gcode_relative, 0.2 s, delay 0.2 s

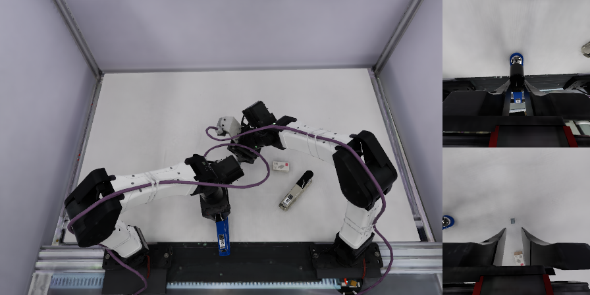R 316 -10 73, 19 57 -80, 96 -28 3, 39. L 109 61 76, 6 -12 -99, 11 -99 13, 28. Camera -167 28 963, 50 3 -87, 0 -100 -3

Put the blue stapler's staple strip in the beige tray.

T1 G91 G1 X0.7 Y-0.1 Z0.3 A0.2 B0.0 C0.0 S38.4
T2 G91 G1 X-0.4 Y-0.4 Z-2.3 A0.7 B-0.7 C0.1 S0.0
